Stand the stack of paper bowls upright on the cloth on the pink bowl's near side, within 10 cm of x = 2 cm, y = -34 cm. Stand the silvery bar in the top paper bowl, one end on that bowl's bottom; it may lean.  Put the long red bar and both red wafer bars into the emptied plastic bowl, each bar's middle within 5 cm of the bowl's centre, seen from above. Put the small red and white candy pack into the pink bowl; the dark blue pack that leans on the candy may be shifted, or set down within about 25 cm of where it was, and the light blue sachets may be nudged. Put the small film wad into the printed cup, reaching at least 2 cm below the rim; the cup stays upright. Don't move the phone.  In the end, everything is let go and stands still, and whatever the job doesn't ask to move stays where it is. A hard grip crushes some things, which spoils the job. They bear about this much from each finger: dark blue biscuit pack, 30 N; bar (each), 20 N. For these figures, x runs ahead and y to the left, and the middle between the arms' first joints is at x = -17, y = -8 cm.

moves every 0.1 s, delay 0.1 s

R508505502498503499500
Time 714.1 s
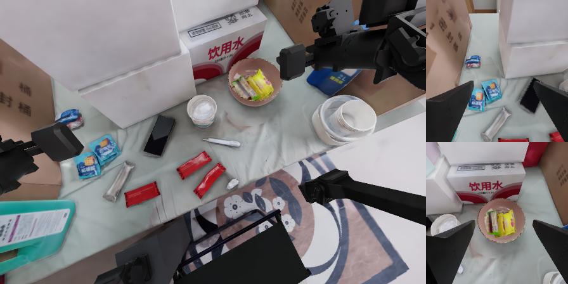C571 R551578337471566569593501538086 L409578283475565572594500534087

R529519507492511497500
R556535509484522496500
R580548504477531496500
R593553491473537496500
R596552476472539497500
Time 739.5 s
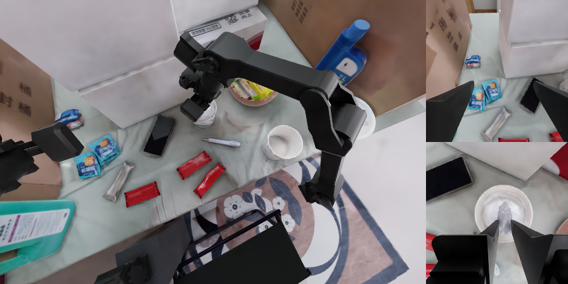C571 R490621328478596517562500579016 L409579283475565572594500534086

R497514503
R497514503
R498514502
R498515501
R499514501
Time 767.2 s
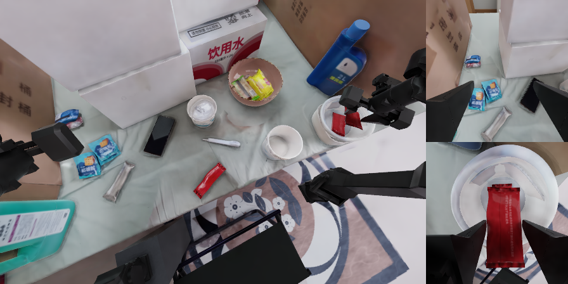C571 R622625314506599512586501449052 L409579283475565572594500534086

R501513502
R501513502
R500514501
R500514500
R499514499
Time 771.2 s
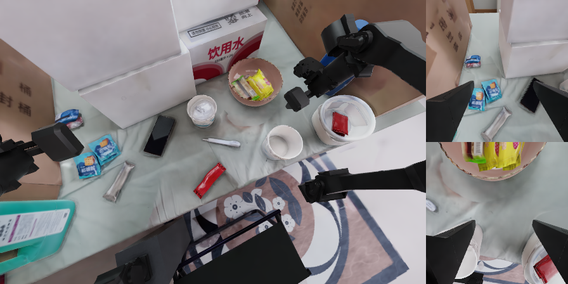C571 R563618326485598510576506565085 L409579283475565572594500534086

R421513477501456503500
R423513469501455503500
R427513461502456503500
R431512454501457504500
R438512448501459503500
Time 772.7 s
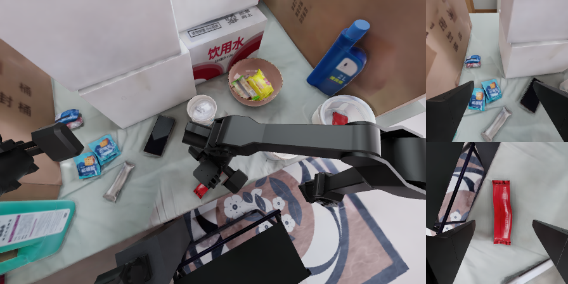C571 R497633267480595474426503567085 L409579283475565572594500534086

hold
hold
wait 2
R500505499500500500495
R499510499500500500495
R499513499500501500495
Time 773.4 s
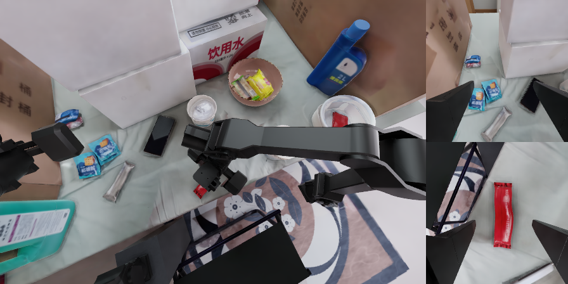C571 R497635266480594474425502567076 L409579283475565572594500534086

R498513499500501500495
R498514499500500500495
R498513499500500500495
R500514499500501499495
R499514499500501499495
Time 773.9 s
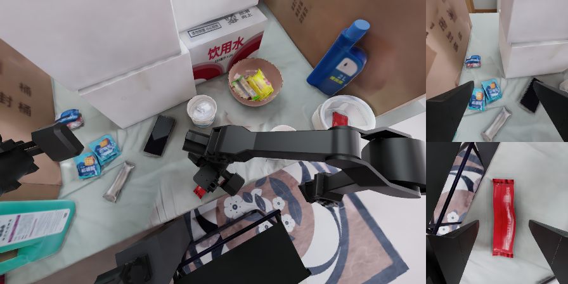C571 R496642266480594474426502567062 L409579283475565572594500534086

R499513499500500500496
R499512499500500500495
R499509500
R500506499500500500505
R501503499500500500495
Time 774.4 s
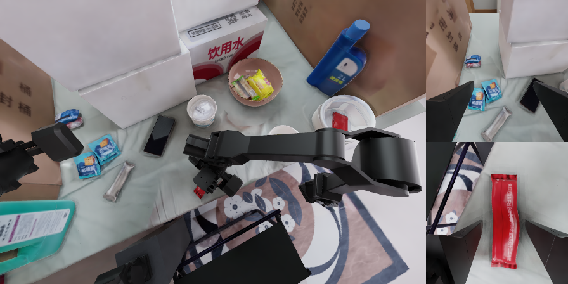C571 R496646265480594474426502567060 L409579283475565572594500534086

R500502499500500500495
R500501500500500500495
R500501500500500499495
R500501500500500499495
R500500501500500500495
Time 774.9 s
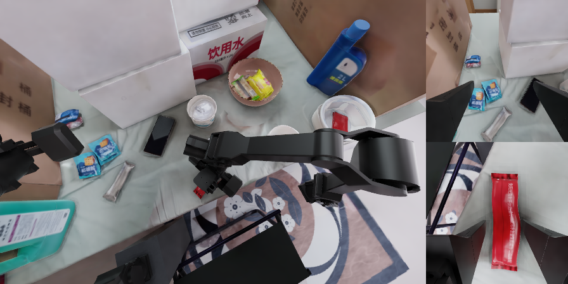C571 R495647265480595474426503567050 L409579283475565572594500534086

R500500500500500500495
R500500500500500500495
R500499500500500500495
R501500500500500500495
R500500500500500500495
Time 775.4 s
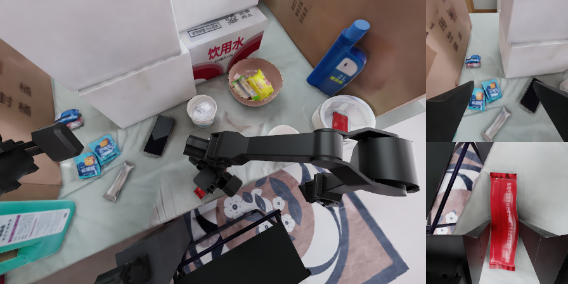C571 R496647265480595474426503567040 L409579283475565572594500534086

R500500501500500500495
R500500500500500500495
R500500500500500500508
hold
R500487500
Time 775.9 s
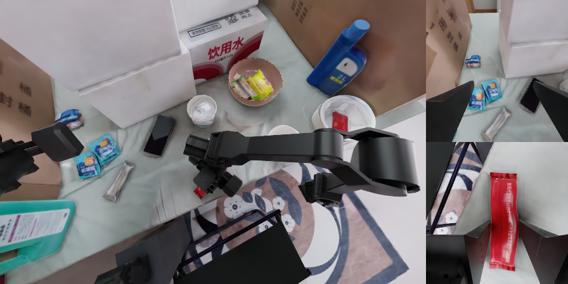C571 R496647265480595474426503567038 L409579283475565572594500534086

R500472500
R499455500
R500447500
R500449500
R500456500
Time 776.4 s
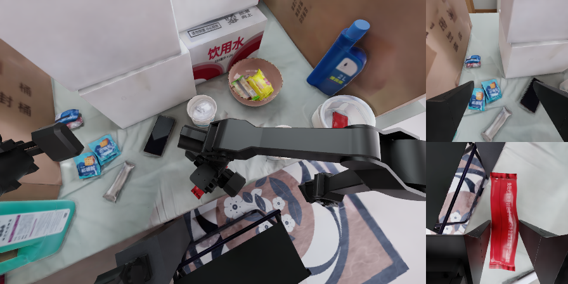C571 R495627265480595474426503567038 L409579283475565572594500534086

R500477500
R500492500
hold
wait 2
R501501503500501500500
R503500510500505499500
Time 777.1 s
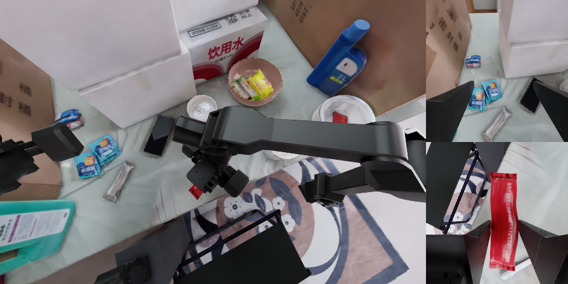C571 R495621266480595474426503568038 L409579283475565572594500534086

R505499521500510498500
R508498532500516497500
R513498541500520497500
R520499548500525496500
R527499555499529495500
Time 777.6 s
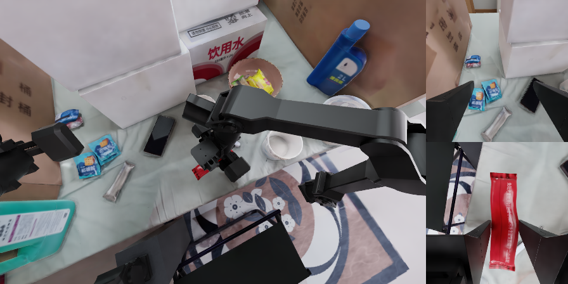C571 R501621282478596480449506586038 L409579283475565572594500534086

R533498559499532494500
R541497560499535494500
R549497560498538494500
R557498558498540494500
R565498554497542494500
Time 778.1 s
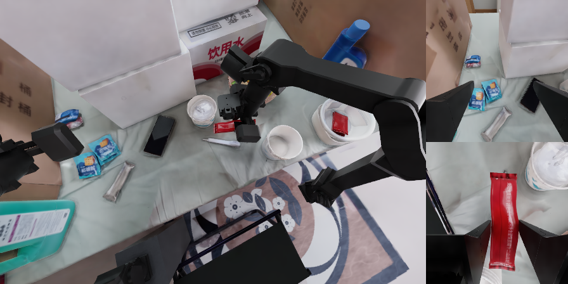C571 R523620311480598491510511599038 L409579283475565572594500534086

R571497548497543494500
R577497541497544494500
R580496533497544494500
R582496523496544495500
R582496514496543495500
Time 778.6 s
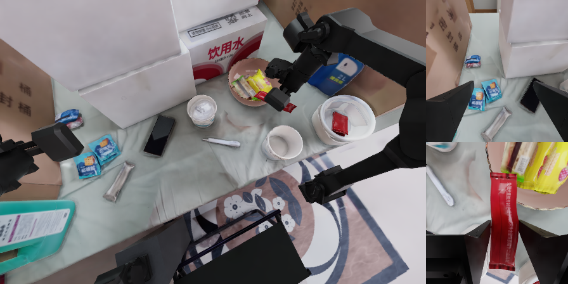C571 R562618330487599498577511563038 L409579283475565572594500534086

R580496506496542495500
R578495498496541496500
R573495490497539496500
R566496485497537496500
R558497482496534497500
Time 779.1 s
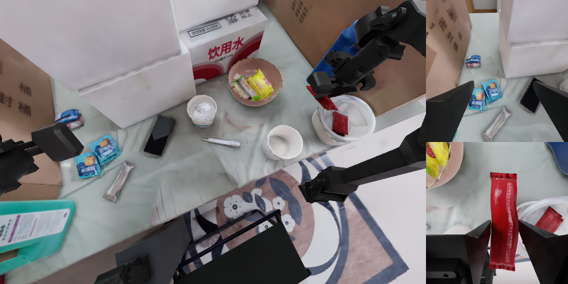C571 R599616327494600498600506498038 L409579283475565572594500534086

R552496479497531498500
R544497479497527498500
R536497480498523498500
R527498483498518498500
R519498487498513499500
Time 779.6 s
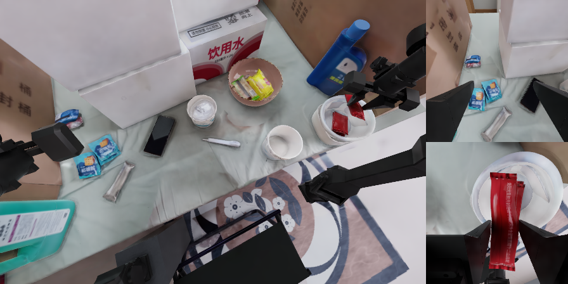C571 R620615317496600495589502455038 L409579283475565572594500534086

R510498492499507499500
R505499497
hold
hold
hold
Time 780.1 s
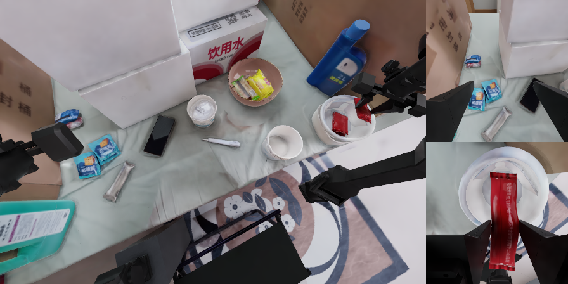C571 R622615315496600494586500450038 L409579283475565572594500534086

hold
R501505500
R501510500
R501514500
R500515500
R500515501
R500516501499501501500
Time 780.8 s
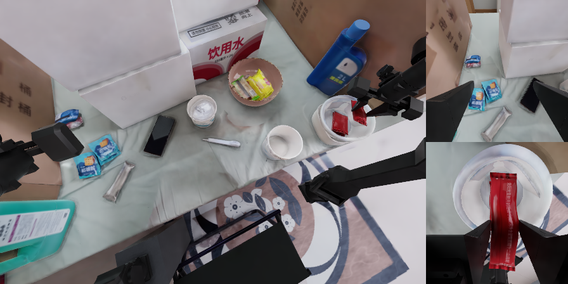C571 R623620315497600495586500449038 L409579283475565572594500534086

R500515500
R499515499
R499515500
R499514500
R499514500
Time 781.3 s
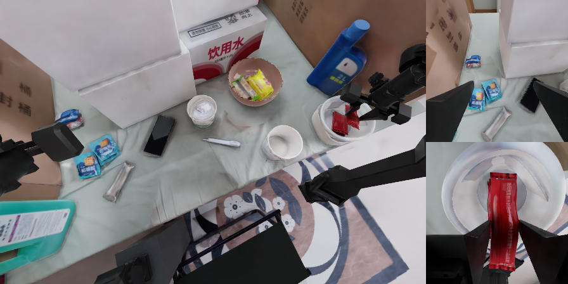C571 R623627315497600494586500449038 L409579283475565572594500534086

R499514500
R499510501
R499507501
R499504500500500500516
R499502500500500500516
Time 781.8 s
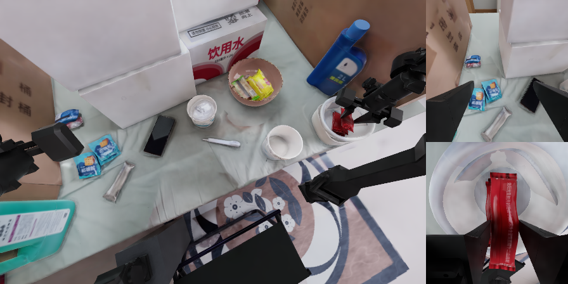C571 R623632315496600494586500449045 L409579283475565572594500534086

R499500501500500500509
hold
hold
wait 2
R500488500
R500476499
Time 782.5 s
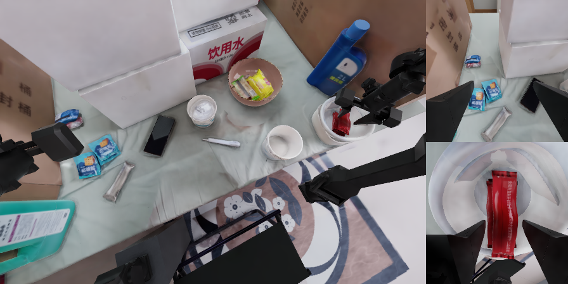C571 R623631315496600494586500448055 L409579283475565572594500534086

R497462494503500499510
R493456489505500497510
R490453484506500496519
R490453483507500496511
R491459485506499497516
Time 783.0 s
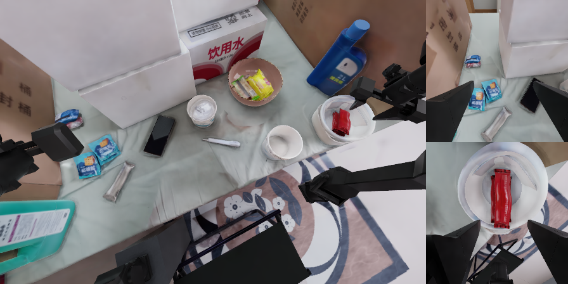C571 R620609310501600502586500448079 L409579283475565572594500534086

R493465487505499497506
R496481493503500499505
R498493498
hold
hold
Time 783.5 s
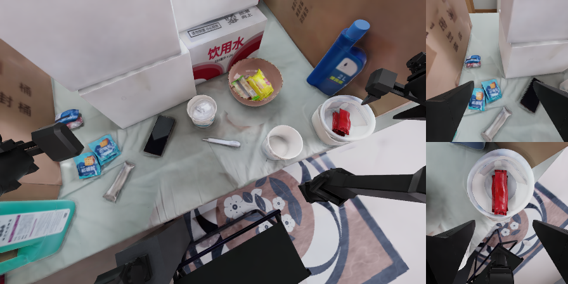C571 R618600307503600506586500448085 L409579283475565572594500534086

hold
L498501502500499499500
L491503507499495498500
L482505514498491495500
L474509521497486493500
L466515526497482491500
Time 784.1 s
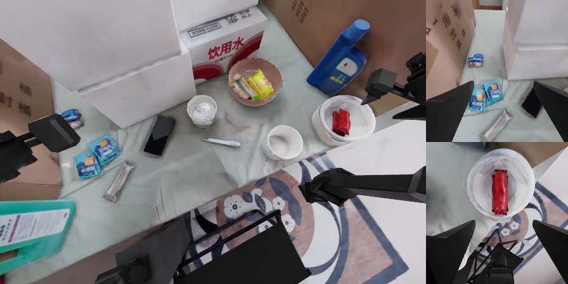C571 R618600307503600506586500448085 L403581288471568567590496544086

L460521530496479491500
L455528531496477491500
L452534531496475491500
L451541529497474491500
L452545526497474493500
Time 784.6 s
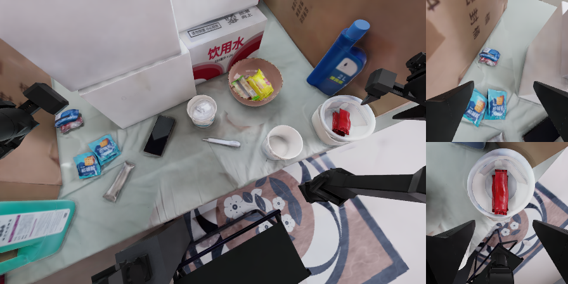C571 R618600307503600506586500448085 L381597304458578546563489577086

L454548522498475494500
L459548516498477495500
L464546511498480496500
L471540508499483498500
L478530504499487499500
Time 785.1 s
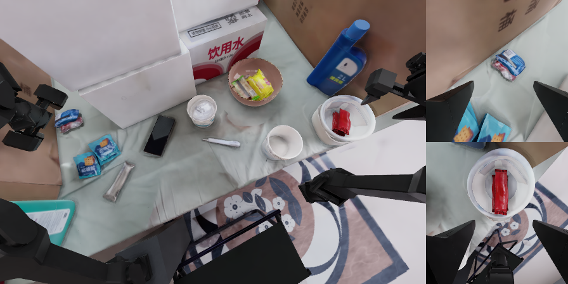C571 R618600307503600506586501448085 L362621311450583524529490595086

L488517503500492499500
L496506501
hold
hold
hold
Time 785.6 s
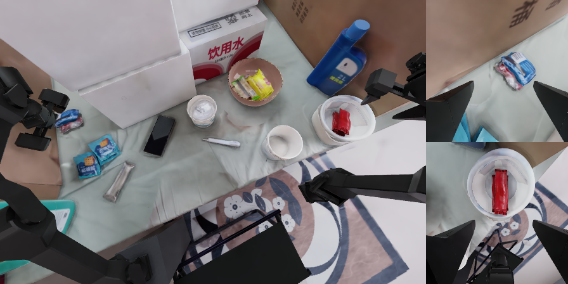C571 R618600307503600506586501448085 L359625312449583520523490597086

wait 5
L498504502500500500475
L496509504500500500475
L496511506500501500462
L495510505500500500484
L496510505500500500466
L496511505500500500487
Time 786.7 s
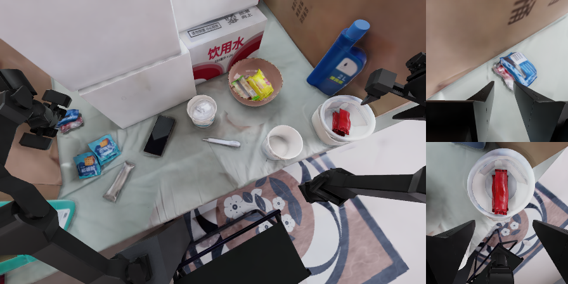C571 R618600307503600506586501448085 L357630314449583520523490597026

L496512505500500500480
L497512504
L497514503500500500491
L498515502
L497516501
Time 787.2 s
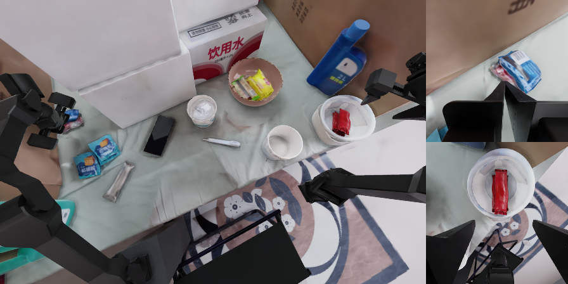C571 R618600307503600506586501448085 L356636316448583520523490597000

L498515501
L497514502500501501500
L497513504501501501500
L496509509504502503500
L495504513506503504500
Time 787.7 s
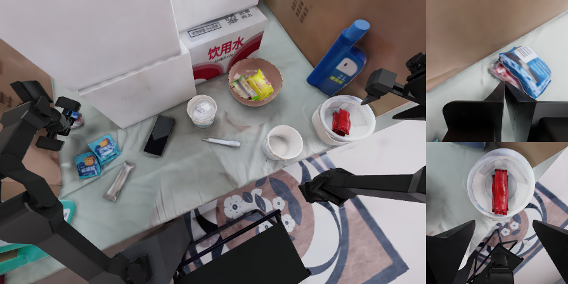C571 R618600307503600506586501448085 L354643317447582523524489596000

L495502514506503504500
L494501514506503504500
L495504513503502503500
L495504514
L495505513
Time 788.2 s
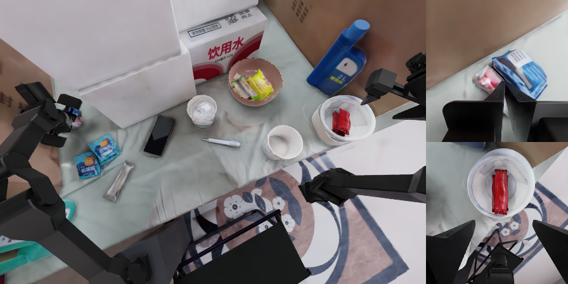C571 R618600307503600506586501448085 L351644324444577531529483594000

L495505512
L496506512
L495507512
L498507504
L502510496
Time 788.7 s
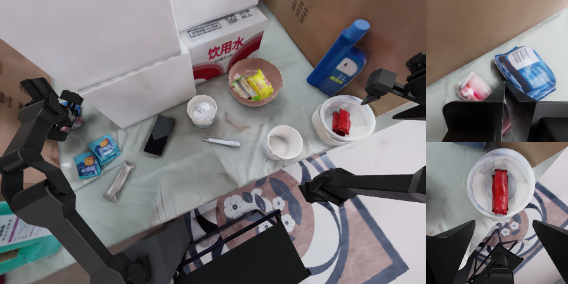C571 R618600307503600506586501448085 L350647329444577531529483594000

L505507490
L506506488
L509506487496503495500
L510505488492506492500
L511504488491507491500
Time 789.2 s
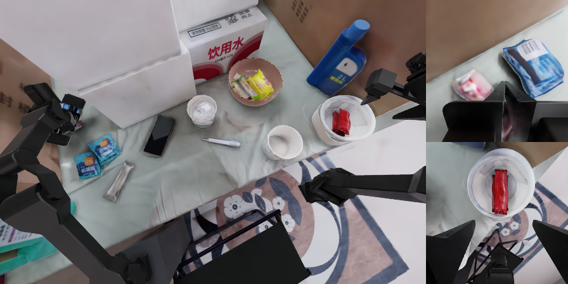C571 R618600307503600506586501448085 L352647324448580530531484594000

L512505488491507491500
L512505489494504494500
L512503489497502497500
L512504490
L512504489
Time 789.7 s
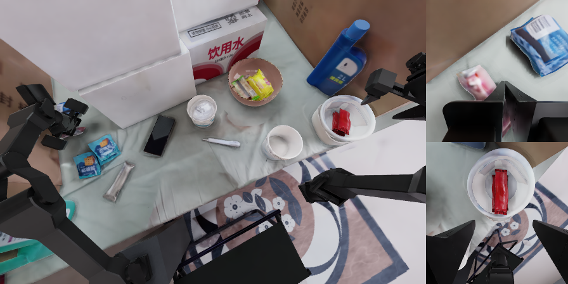C571 R618600307503600506586501448085 L357648319456586526536490593000

L511504489
L511504489
L509500491499497498500
L506495494499494496500
L503488497498489493514
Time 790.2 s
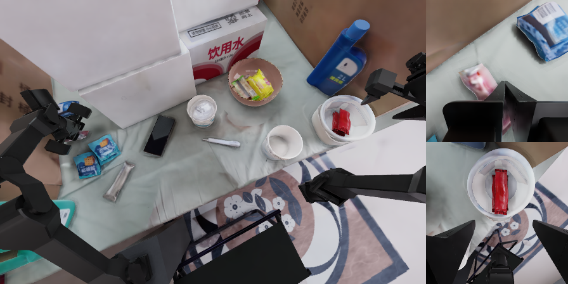C571 R618600307503600506586501448085 L362647314458587524532490594000

L501483499497486491505
L499480492497483496537
L498480483496482501529
L498485480495484504540
L498486482496487505539
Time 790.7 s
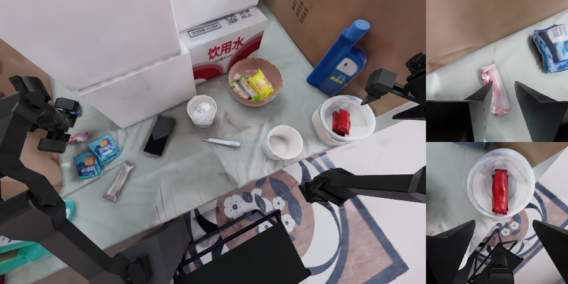C571 R618600307503600506586501448085 L361638309456590506505496600048

L499493490498493504522
L500498496499498501509
hold
hold
hold
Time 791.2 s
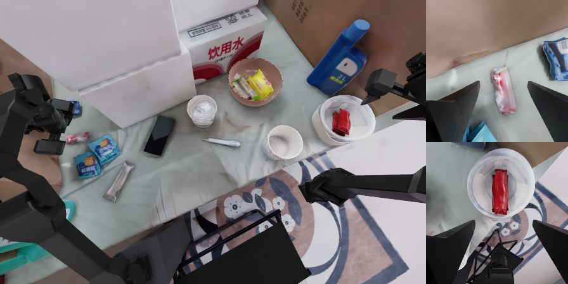C571 R618600307503600506586501448085 L361636306453588501499498600069

hold
L499505500499501500495
L497510500498502499495
L497513499498502498494
L497513498497502498500
L497512498497502499494
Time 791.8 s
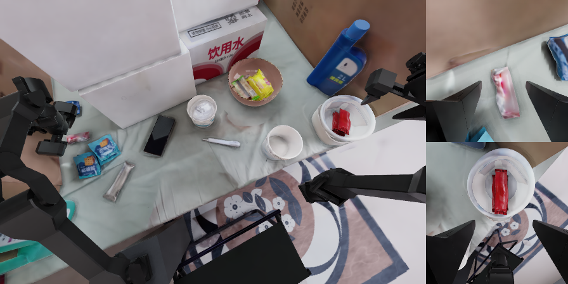C571 R618600307503600506586501448085 L360640306454589500502501600058

L497512499498502499495
L498513499498502499494
L497513499
L498513499
L498511500
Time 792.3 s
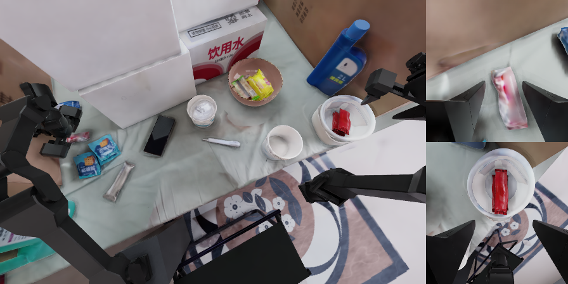C571 R618600307503600506586501448085 L359646305455589499504503600053

L498509500
L499506499
L499504499500500500495
L500503499499500499495
L500502498499500499494
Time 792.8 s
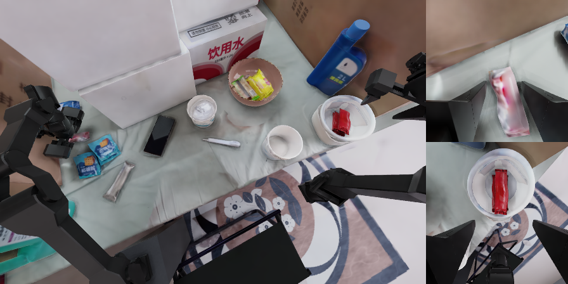C571 R618600307503600506586501448085 L358648306455589500505502600046

L499502498499499500494
L499502499500500500494
L499502498500500500494
L500503498499500500494
L500502498499499500494
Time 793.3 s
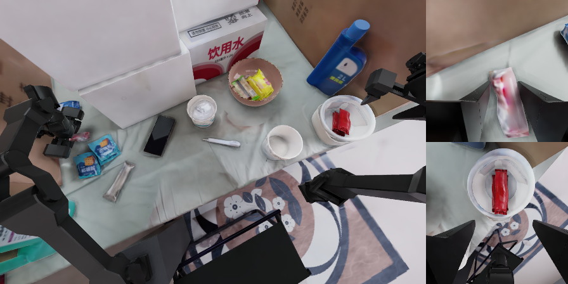C571 R618600307503600506586501448085 L358648306455589500505502600036

L500501499500500500494
L500502499500500499495
L500502499499500500494
L500500500500500500507
hold
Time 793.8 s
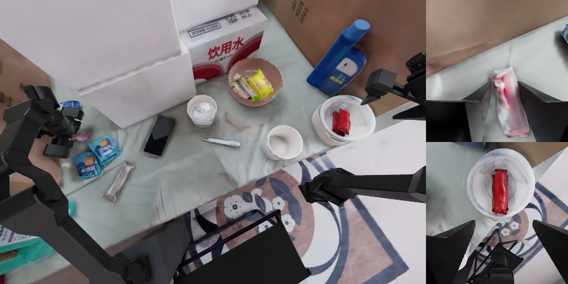C571 R618600307503600506586501448085 L358648306455589500505503600034

L501488498
L501474498
L506458493501500501500
L511446489503500502500
L514444485503500502500
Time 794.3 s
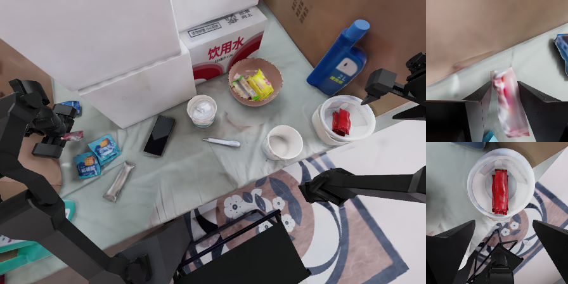C571 R618600307503600506586501448085 L360634303455589500505503600034

L514444484503500502500
L514444484503500502500
L514445483503500502500
L512451485503500501500
L510458487
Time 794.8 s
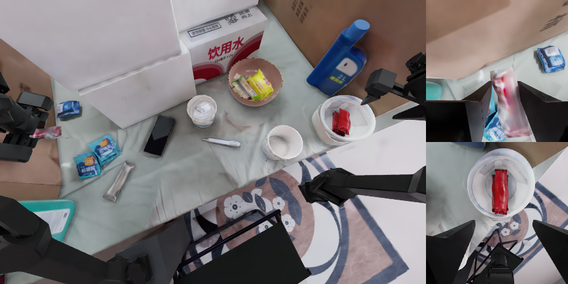C571 R618600307503600506586501448085 L366608295453588503505499600034

L506476494
L503490499
L501498501
hold
hold
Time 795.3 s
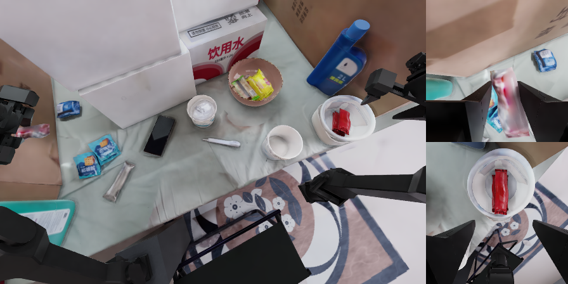C571 R618600307503600506586501448085 L367602293453588503505499600034

L500498501
L500497501
hold
hold
hold
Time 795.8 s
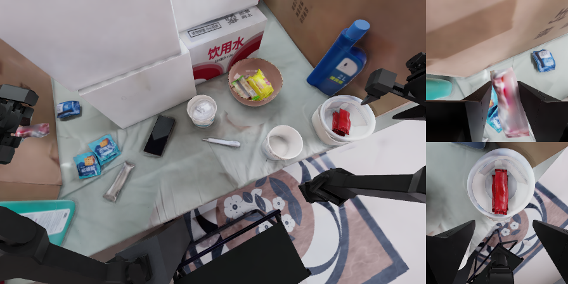C571 R618600307503600506586501448085 L367601293453588504505498600034

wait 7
L505500501500502500500
L519497504501507499500
L538494507501514497500
L555492508501521495500
L568492505502527494500
L577494499503531493500
